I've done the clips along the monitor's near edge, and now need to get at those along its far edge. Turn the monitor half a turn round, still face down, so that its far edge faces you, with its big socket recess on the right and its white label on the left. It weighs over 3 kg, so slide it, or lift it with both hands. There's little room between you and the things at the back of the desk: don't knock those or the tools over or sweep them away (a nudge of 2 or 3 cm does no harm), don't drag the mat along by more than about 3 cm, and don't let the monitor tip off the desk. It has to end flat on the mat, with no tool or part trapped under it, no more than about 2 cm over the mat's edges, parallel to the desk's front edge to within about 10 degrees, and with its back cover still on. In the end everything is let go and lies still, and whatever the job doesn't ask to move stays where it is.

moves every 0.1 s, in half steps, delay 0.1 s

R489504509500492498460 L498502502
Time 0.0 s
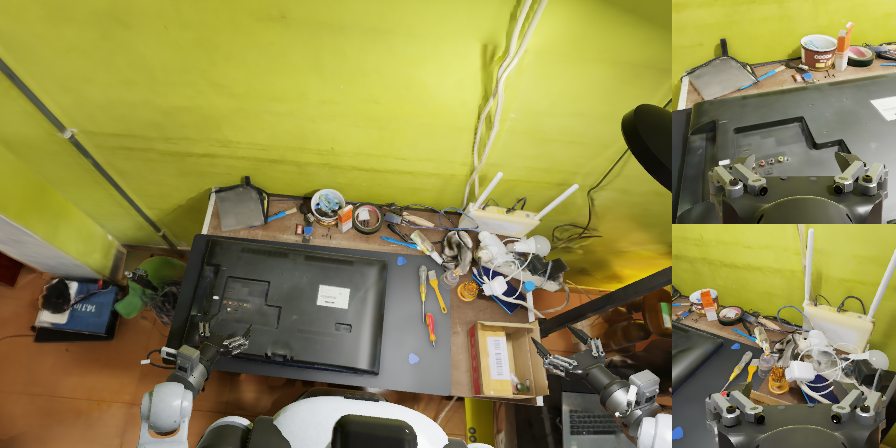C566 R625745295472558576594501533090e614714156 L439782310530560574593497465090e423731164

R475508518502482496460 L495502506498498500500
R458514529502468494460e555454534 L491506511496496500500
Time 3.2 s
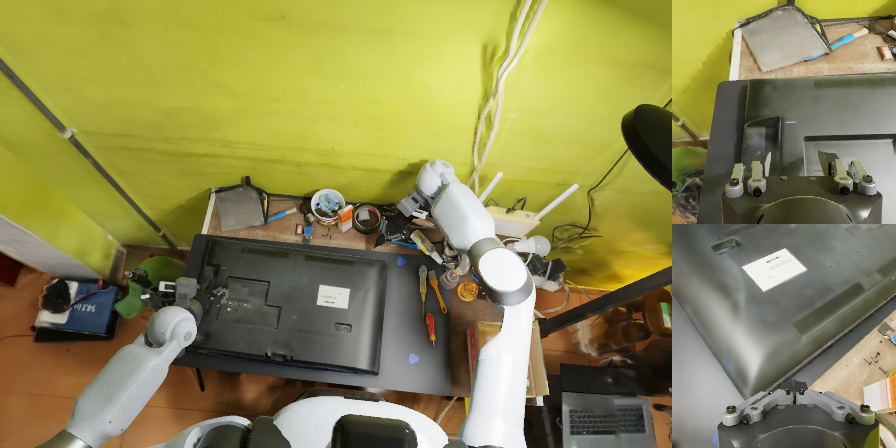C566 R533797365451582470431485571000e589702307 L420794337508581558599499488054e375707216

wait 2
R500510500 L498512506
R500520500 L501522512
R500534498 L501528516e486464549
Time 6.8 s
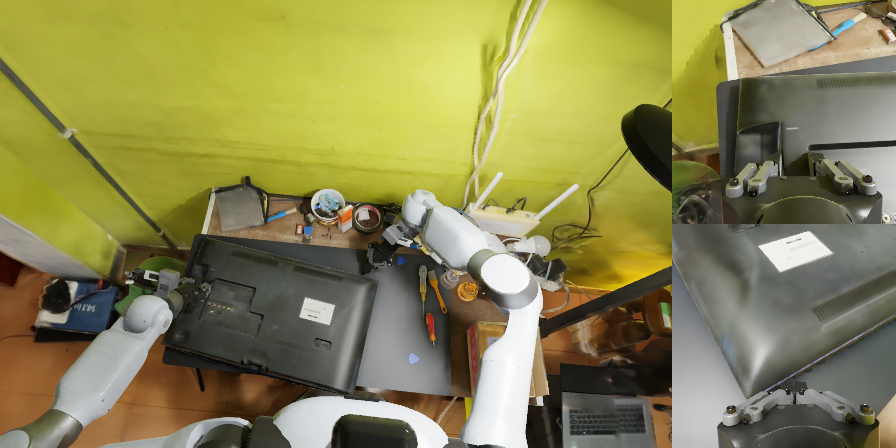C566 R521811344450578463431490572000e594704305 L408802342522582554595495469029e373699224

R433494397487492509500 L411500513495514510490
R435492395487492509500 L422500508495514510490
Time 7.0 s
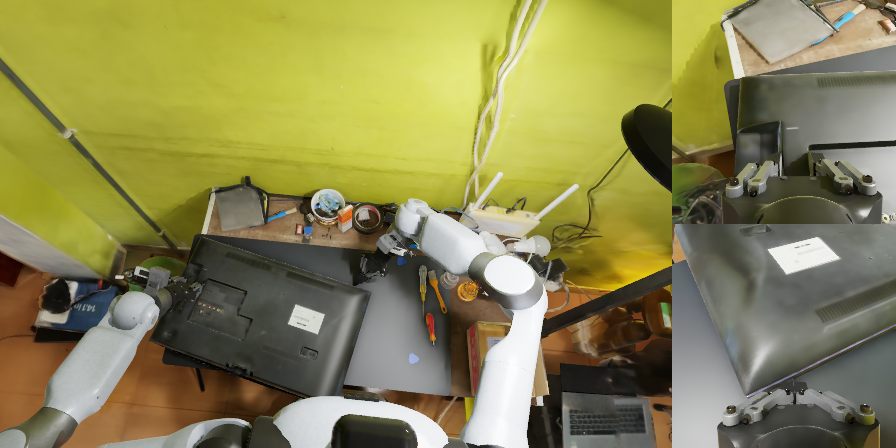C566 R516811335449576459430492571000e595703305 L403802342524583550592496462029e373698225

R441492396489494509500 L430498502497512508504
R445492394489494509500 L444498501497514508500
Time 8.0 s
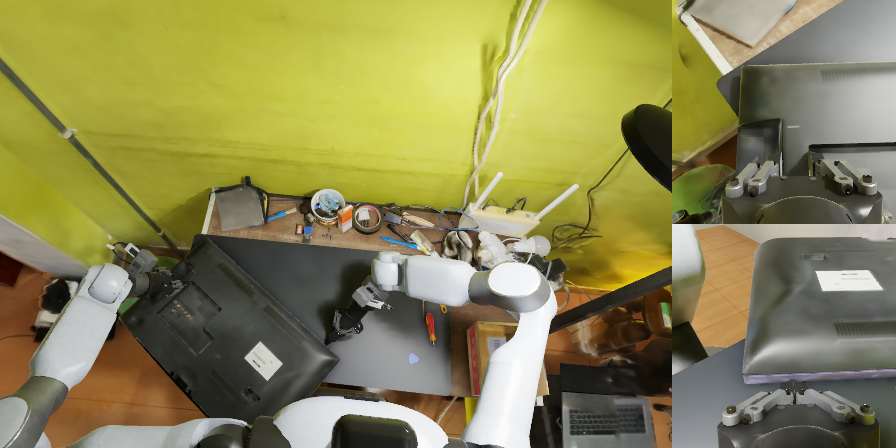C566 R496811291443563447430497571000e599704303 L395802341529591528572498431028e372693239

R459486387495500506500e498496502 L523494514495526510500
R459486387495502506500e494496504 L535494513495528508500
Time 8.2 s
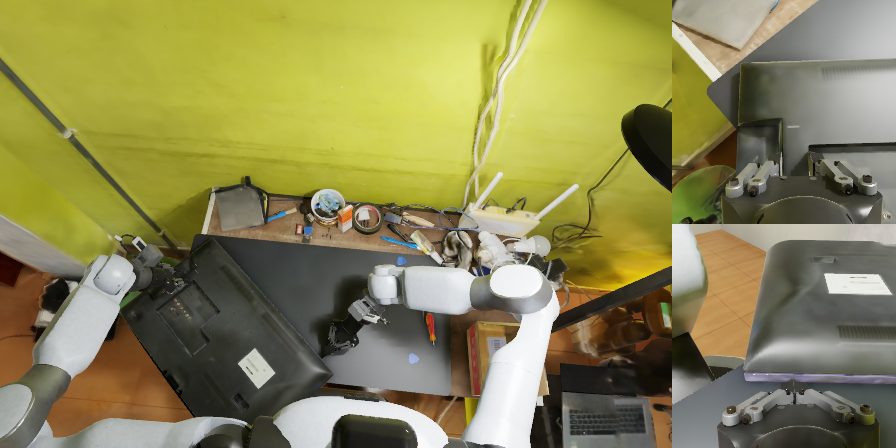C566 R492811282441562448431496573000e600703303 L397802342528593523566499425028e372692243

R459488387493502507500 L543494513495530508500
R459488389493502509500 L557494515495532508500
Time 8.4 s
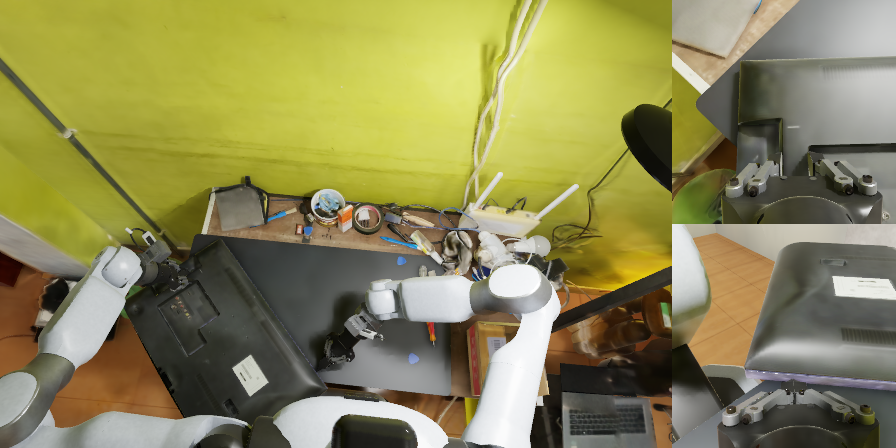C566 R489811273440561448433496574000e599704303 L400801342527595517557499418028e373690248

R459488393495504508500 L570496516495534508500
R484482431498500504500e487488507 L587498513497538508500
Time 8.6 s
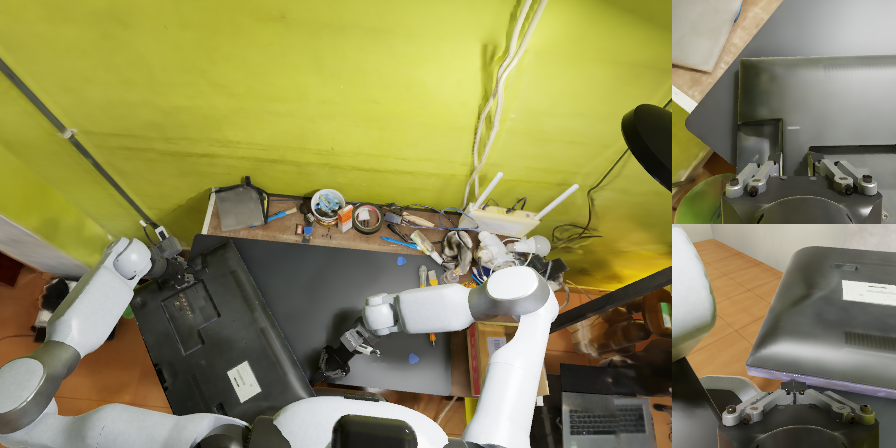C566 R485811264437559450435495576000e599705303 L406801344525596513548499412028e375689254

R510478473500494500500e487462511 L599498508497540508500
R531476516508490497500 L615496505496540504500
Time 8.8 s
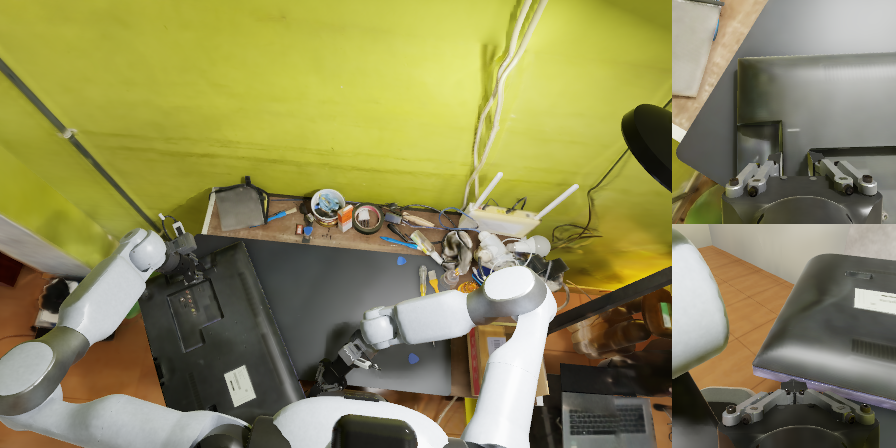C566 R485808260438558448433495574000e598703303 L409802345522597510541500409028e376688258

R500500500500500500500 L500500500500500500500
R500500500500500500500 L500500500500500500500
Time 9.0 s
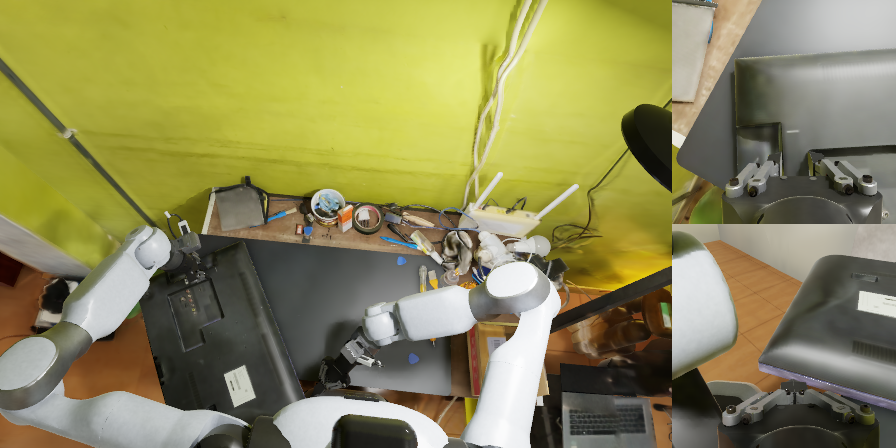C566 R487808262438559448433494574000e598701304 L408801344522597510543500410028e376687259

R508498495 L506502504498506506500
R507496509 L506500504
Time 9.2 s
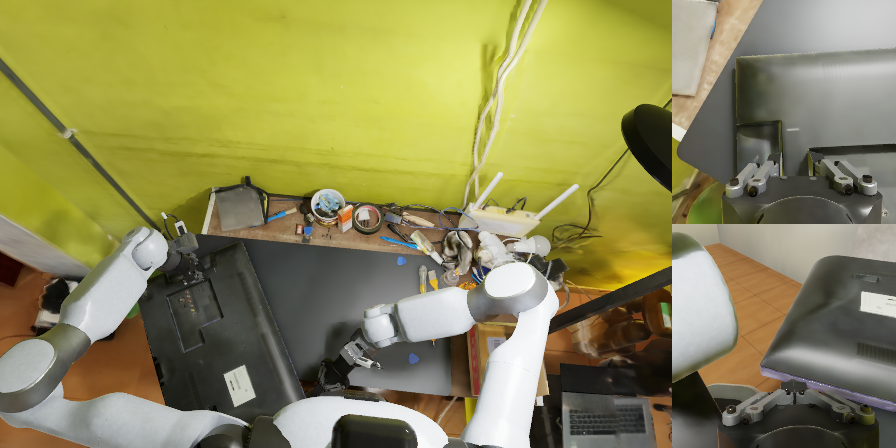C566 R487808261439559447432495573000e598701304 L408802344520598509541500409028e376687259

L506500504
L506500504
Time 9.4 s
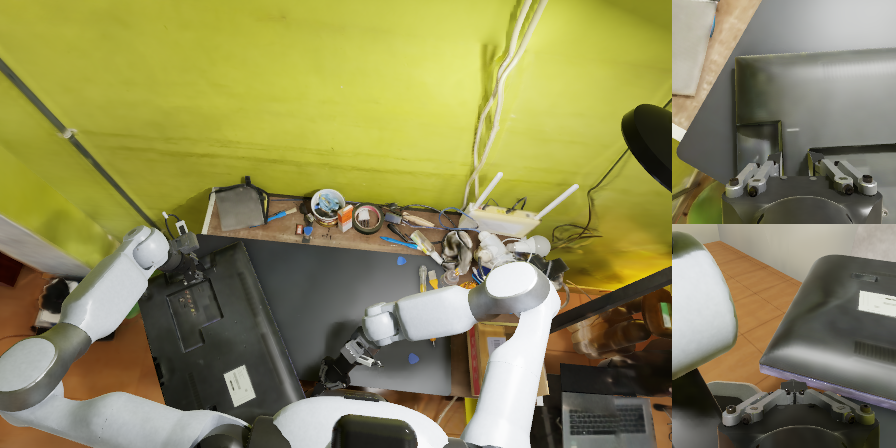C566 R487807261439559447432495573000e598701304 L408802344520598509541500409028e376687259

L506500504
R492506495498502502500 L514498503502504496500
R483510487496506502500 L522496504504504494500
R480514482496506502500 L530494504503504490500
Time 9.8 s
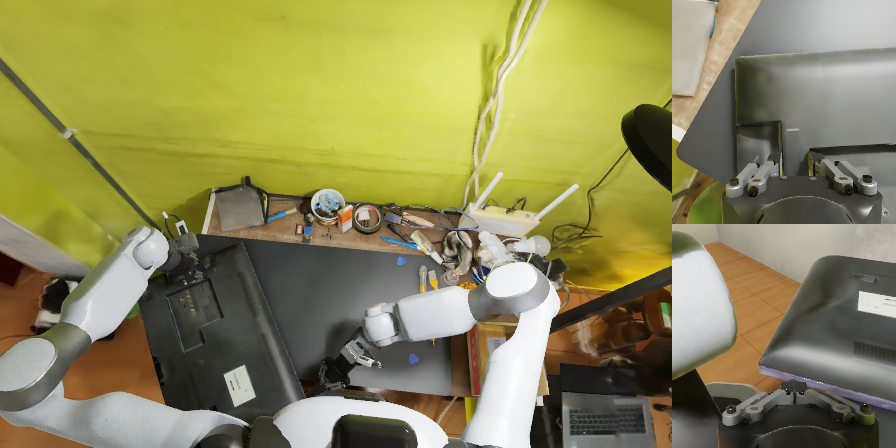C566 R486808260438558448433495574000e598702304 L408802344520597509541500409028e376687259

R483512483496504502500 L535492505503504490500
R488508481e483502507 L543492505504508494500
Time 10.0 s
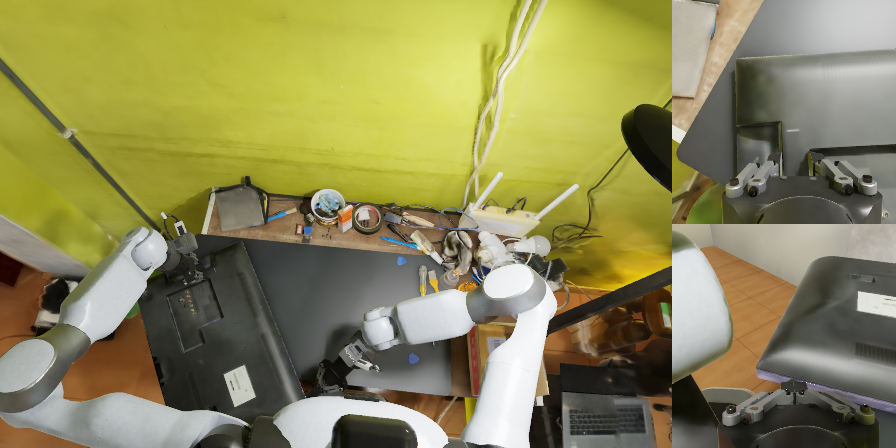C566 R485809259436557448434495575000e597704304 L409802345523597510541500409028e376688259

R490506479498504500500e481496510 L548492502502510498500
R492506475 L554492502500512498500
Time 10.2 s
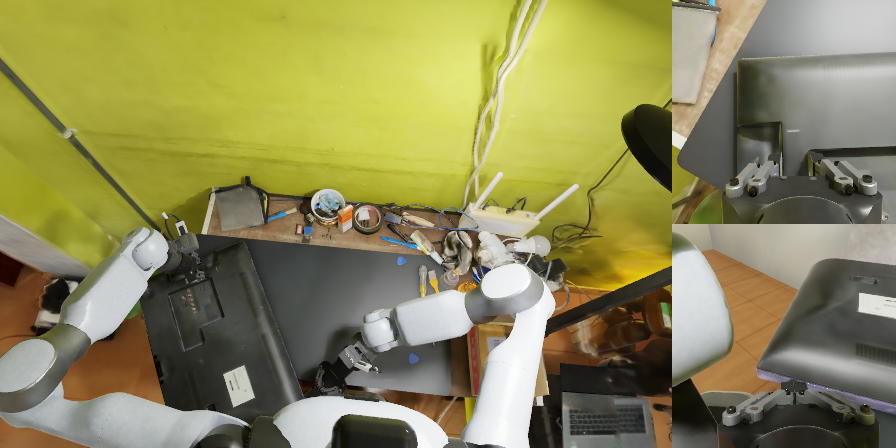C566 R484809257435556448435495576000e596704304 L411802346522597511539501408028e376687259

R494504480 L550492498498510496500
R501502492 L550494496498512496500
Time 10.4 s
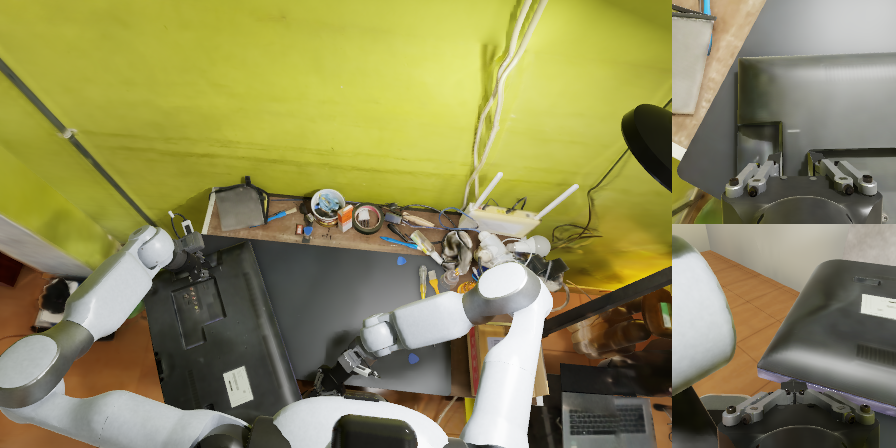C566 R483809255435556449436496576000e595704305 L413801346522597510537501407028e376687261

R508500501502498500500 L554494496498514498500
R510496505504498500500e496480504 L558494495498516498500
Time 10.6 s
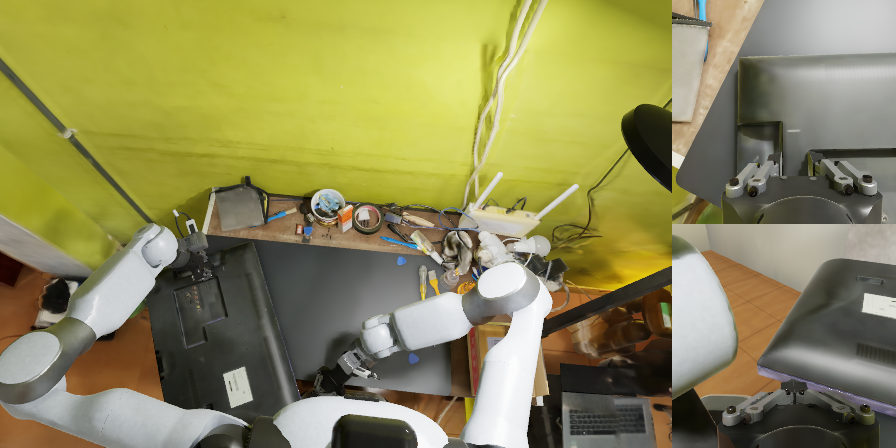C566 R484809255436557448435495576000e595703305 L416801346521597509534501406028e377687263

R509494507e496478504 L554494496498514498500
R510492505504498498500 L552494496498514498500
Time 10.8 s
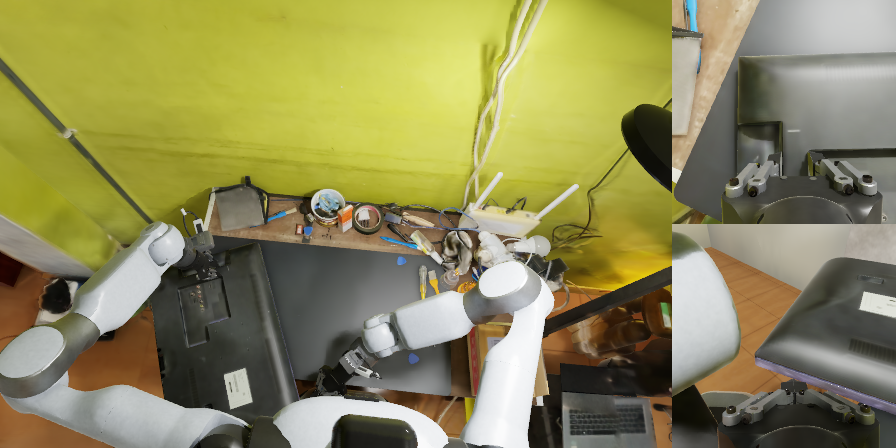C566 R485809256436557449435494576000e595701305 L419801347521598508530501405028e378686265

R513492507504496498500 L554494496498514498500
R515490511504496498500 L556494495498516496500
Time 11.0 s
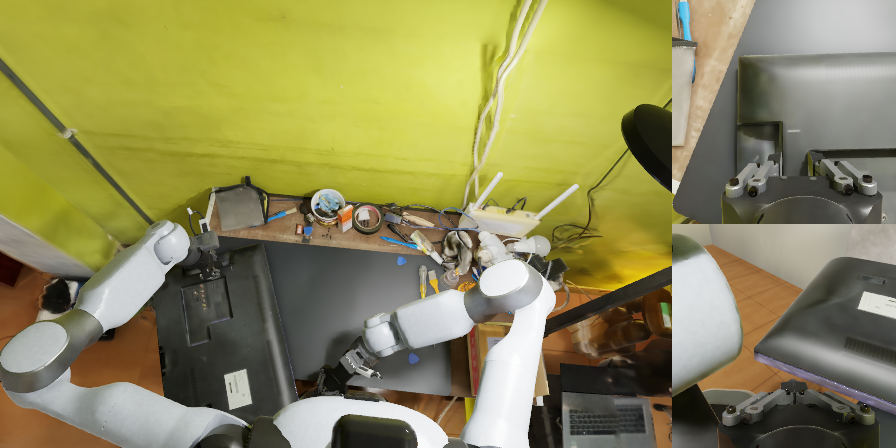C566 R486808257437559449434494575000e595699305 L421801347520598506527501404028e379685267

R517492513504496498500 L556494495498516496500
R517492511506496498500 L556494495500516496500
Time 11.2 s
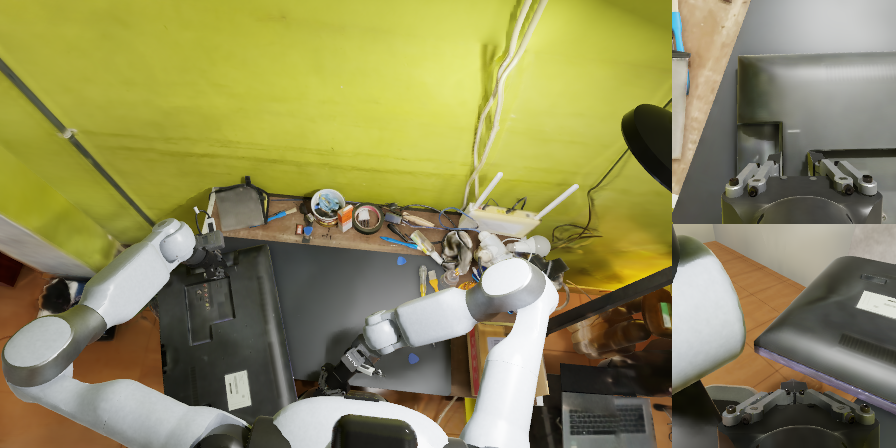C566 R488807258438560449433494574000e596697305 L425801347520598505523500403028e380685269

R511494507 L544494494500512496500
R513492509504498498500 L546494494500512496500
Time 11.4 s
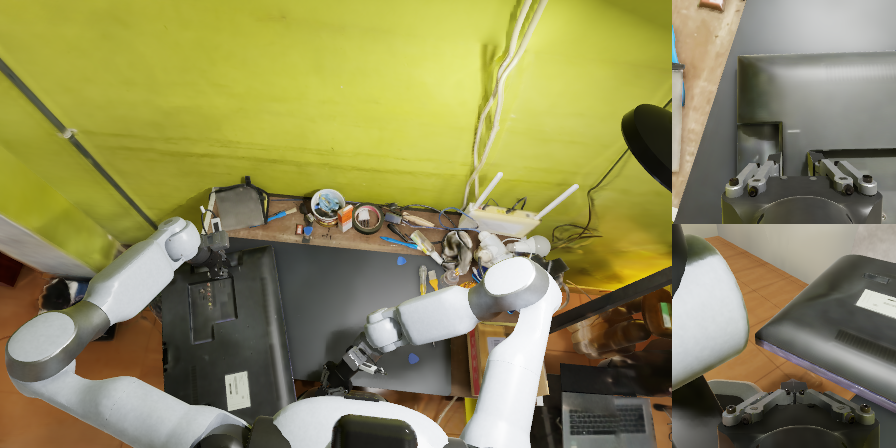C566 R489806259439561449432493573000e596695305 L427801347520598504520500402028e380685270

R519492513504496498500 L550494494500512496500
R522490518506496498500e519484492 L555494491500514496500
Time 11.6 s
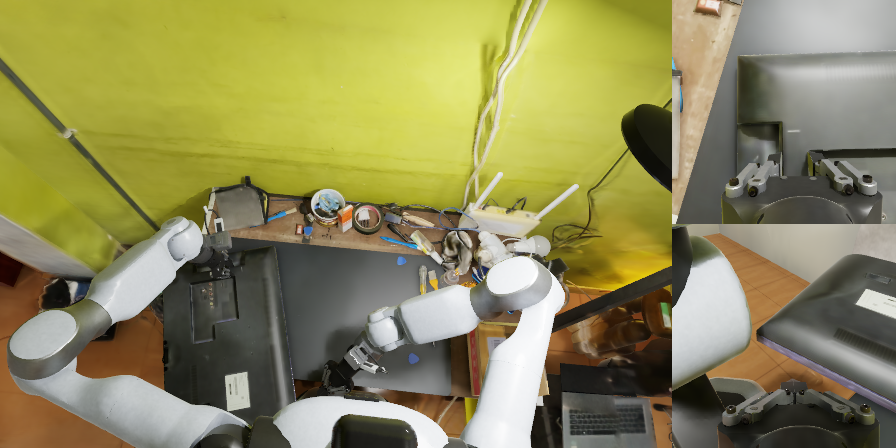C566 R491805260440562449431492572000e598693304 L429801347520598504518500402028e381684271

R522490518508496497500e523484490 L555494491500516496500
R520488518508496497500 L557494491500516496500e514486525
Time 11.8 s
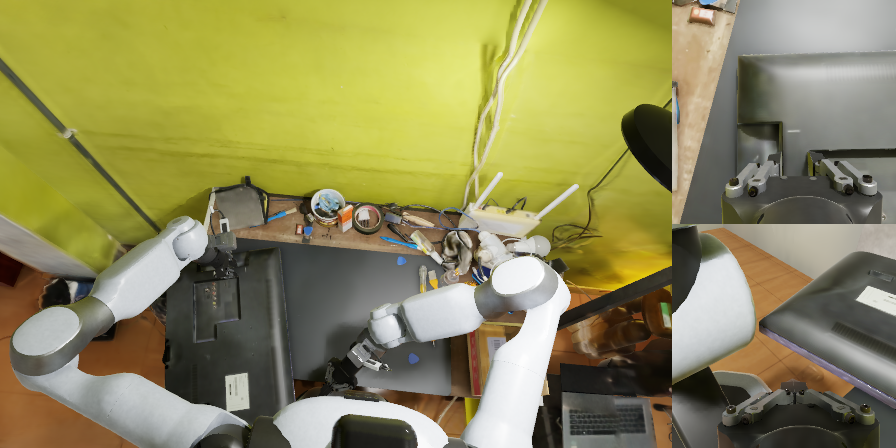C566 R493804261442564450430491570000e599691304 L432802347520598503515500401028e382684273

R513490511 L548494492500512496500e512486521
R513492513504498498500 L545492490498512496500
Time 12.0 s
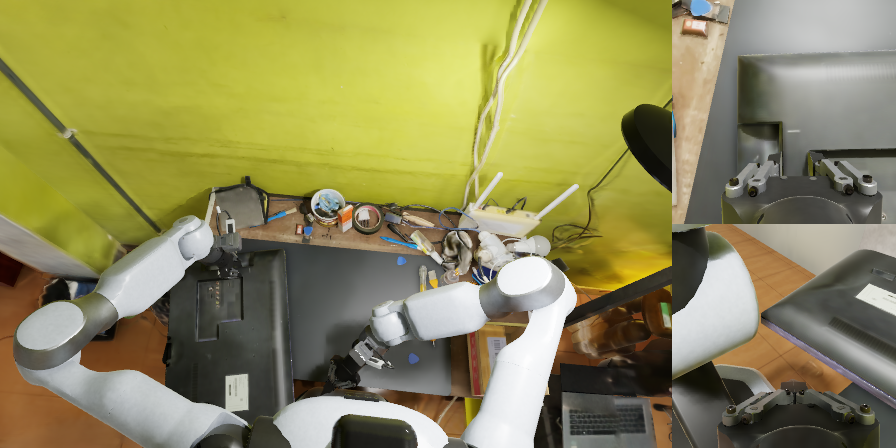C566 R495803263443565450429490570000e600690303 L434802346519598503511501401028e383683275

R519492514506496498500 L549492490498514496500
R522490520508496497500 L555492489500514496500
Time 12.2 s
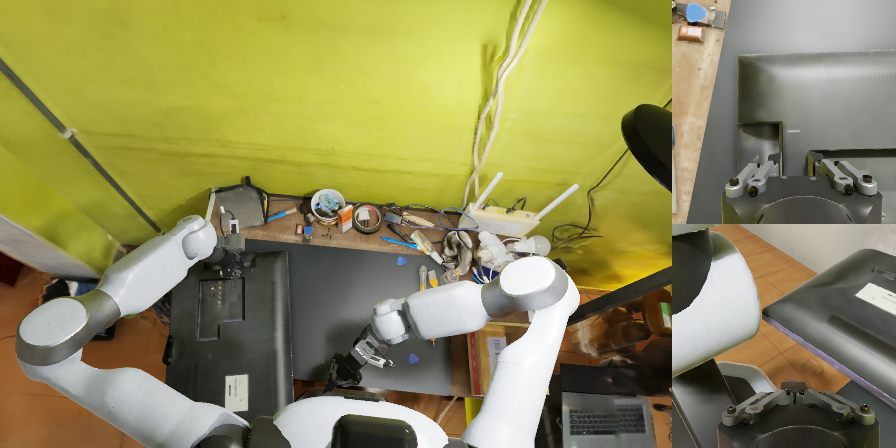C566 R496802264444567451428490568000e601688303 L436802346519598502508500400028e384682277

R522490518506496498500 L553492490500514496500
R522490518506496498500 L553494490500514496500
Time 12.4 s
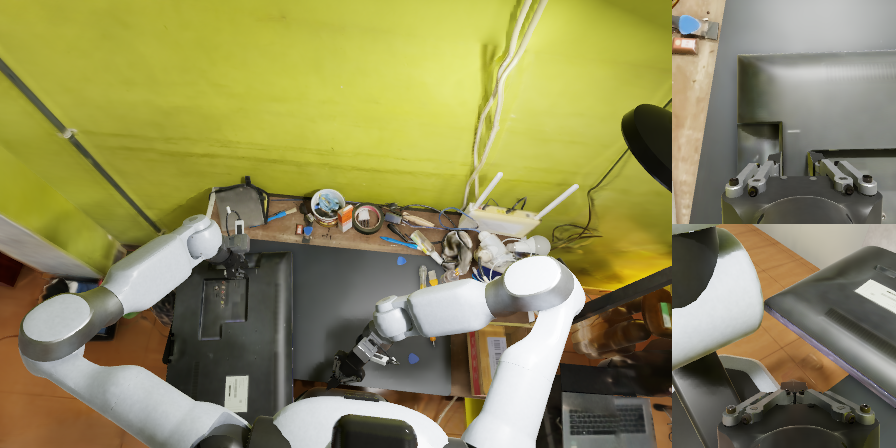C566 R499801266445568451427489567000e602685302 L439802346519598501505500400028e385682278

R515494513 L547494490500512496500
R515494513504496498500 L545492490500512496500
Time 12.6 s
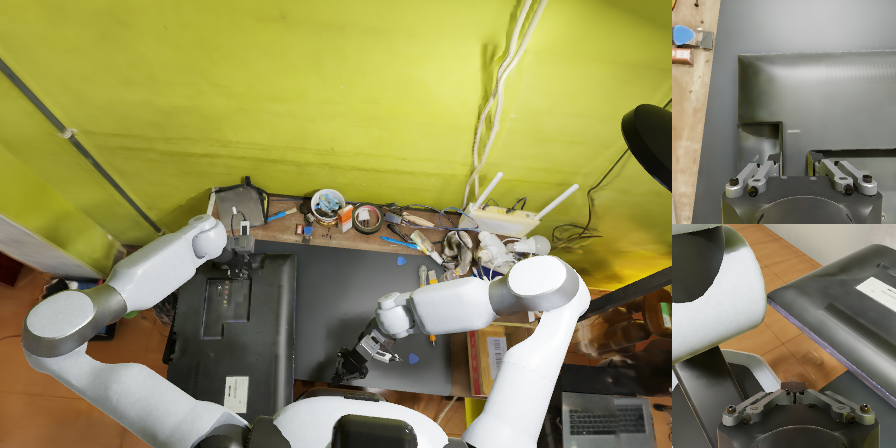C566 R500801268446569452426488566000e603683302 L442802345519598501502500400028e386681279

R519494514506494498500 L549492488500514496500
R520492522508496497500e515486489 L553492486500516496500
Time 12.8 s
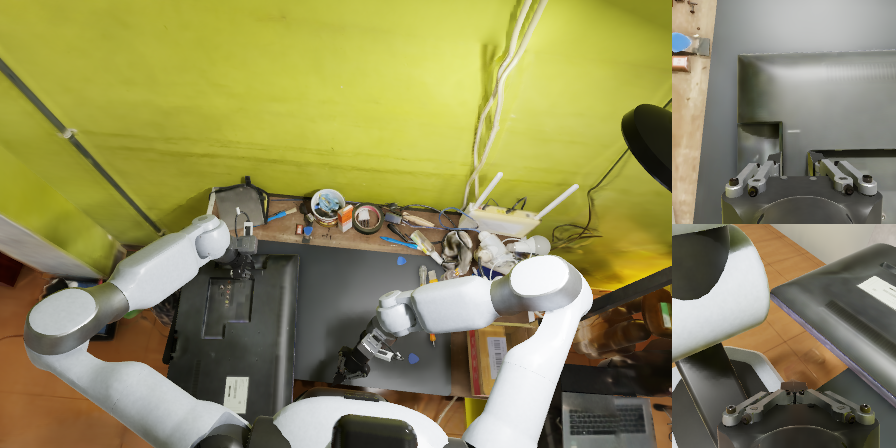C566 R502800269448571452424488564000e604682301 L444802345518598500499500400028e386681281

R522490520506496498500e517486489 L553494488498516496500
R520490520506496498500 L551494488498514496500
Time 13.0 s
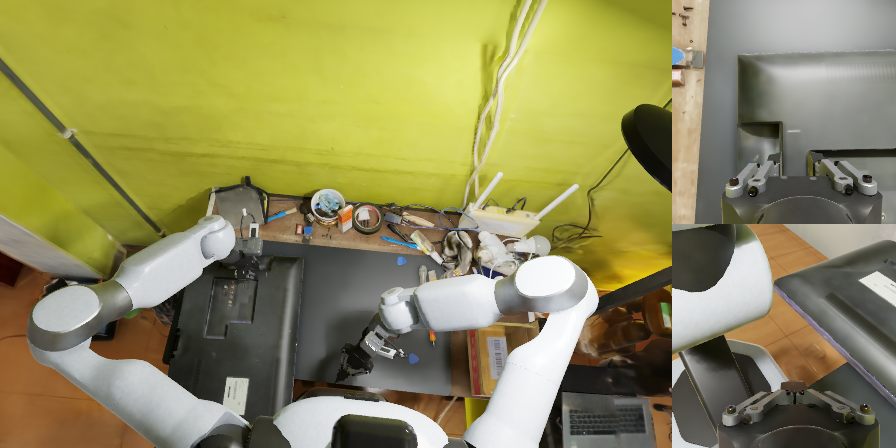C566 R505799271450572453423488563000e605680300 L447802344518598499495500400028e388681282

R513494515 L543492490500510496500
R513494515506498498500 L545492488500512496500
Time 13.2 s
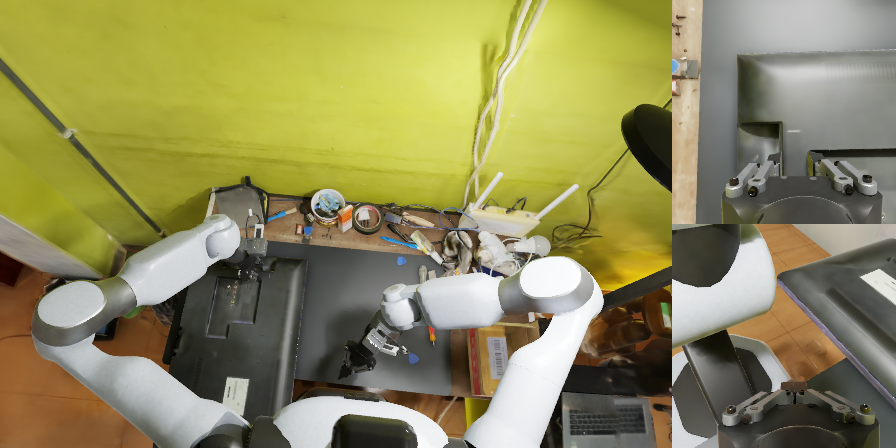C566 R506798273451573454422487562000e605679299 L449802344518598498493500400028e389680284

R519492516506496498500 L551492486500514496500
R522492520506496498500 L553492484500516494500
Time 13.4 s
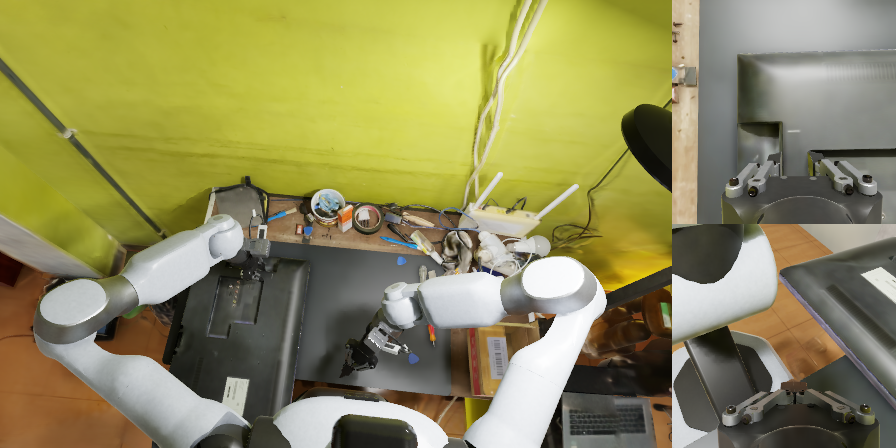C566 R508797274452575454421486560000e606677299 L451802343517598498489500401028e389680285

R522492520506496498500 L553492484500514494500
R522492522508496497500 L553492484500514496500
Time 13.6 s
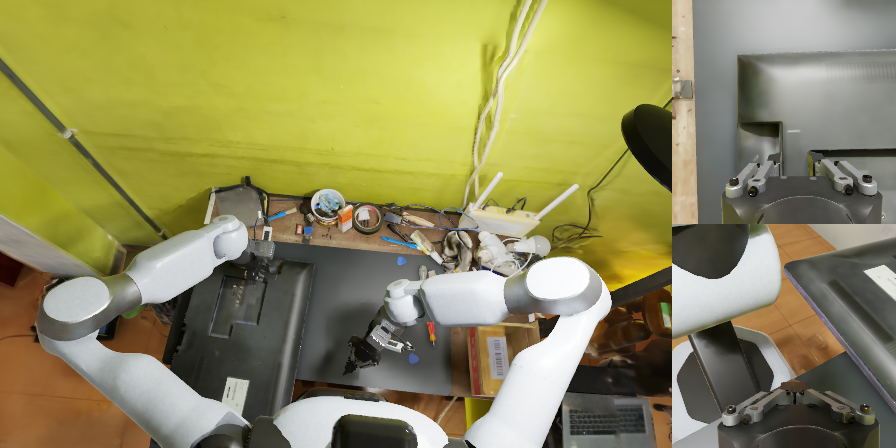C566 R510797276453576455420486559000e607675298 L454802342518598497486500401028e391680286

R515494517506498498500 L545492486500512496500
R515494513504496498500 L543492484500512496500
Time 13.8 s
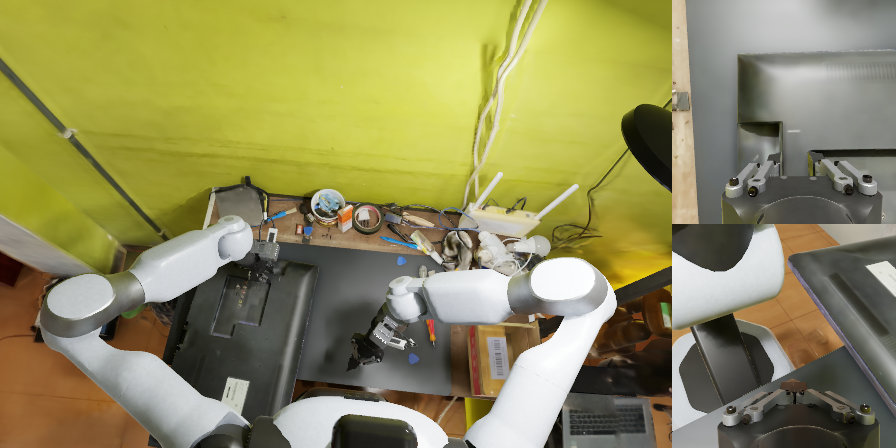C566 R512796278454578456420485558000e607673297 L457802342517598497482500402028e391680287

R519494516504496498500 L545492484500512496500
R520494524506496498500 L551492482500514496500
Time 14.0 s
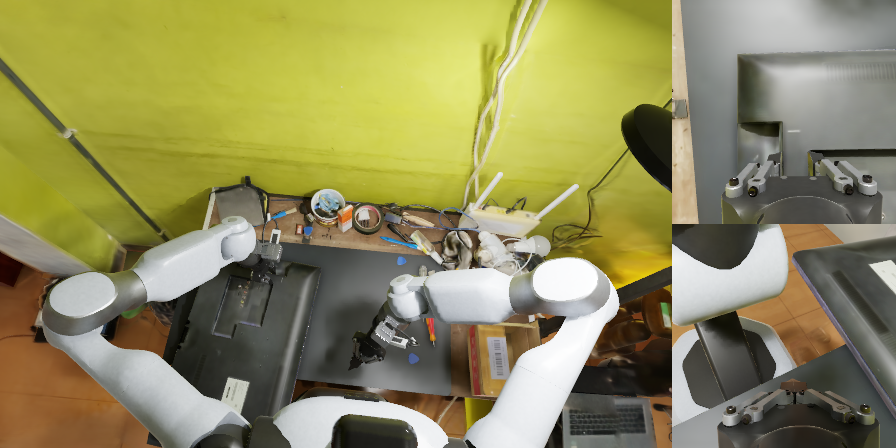C566 R514795279456578456418485556000e608672296 L458802341517598496480500402028e392679288

R522494524508496497500 L551492482500514496500
R522492522508496497500 L551492482500514496500
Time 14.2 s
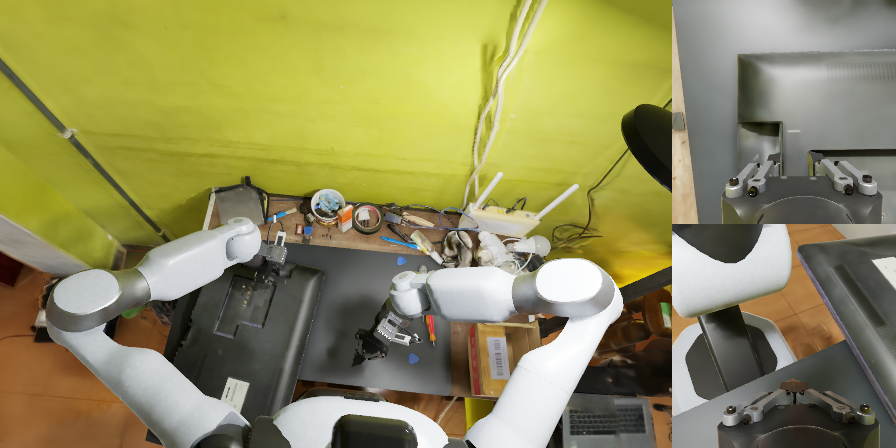C566 R516795281457580458417484554000e608671295 L461802340517599496476500403028e394679290

R515494513 L543492484500512496500
R513494513504498498500 L543492484500512496500
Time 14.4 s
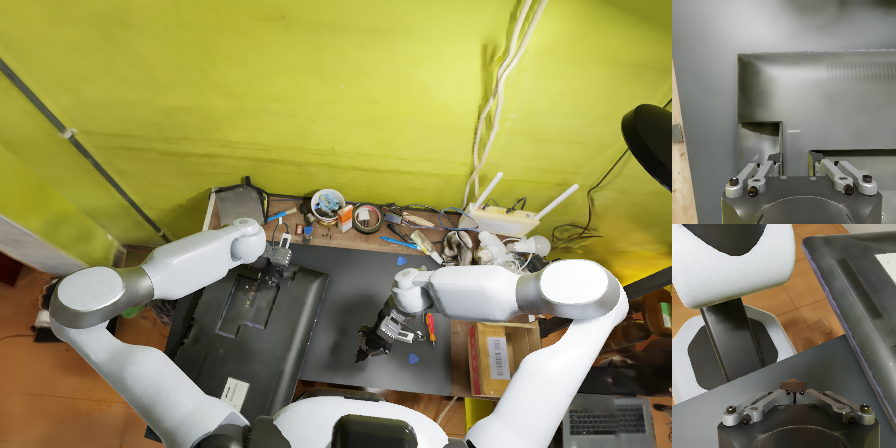C566 R518794283458581459417484553000e609669295 L463802339516599495473500404028e395679291

R519494516506496498500 L545492482500514496500
R522492522508496497500 L551492480500516496500
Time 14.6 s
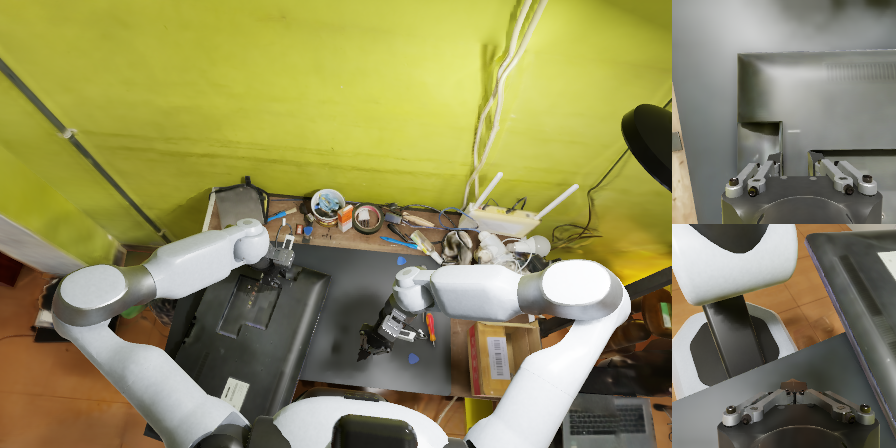C566 R519793284460582459416484551000e610668294 L466802338516599495470500404028e396679292

R522492520506496498500 L549492480500514496500
R520490520506496498500 L549492480500514496500
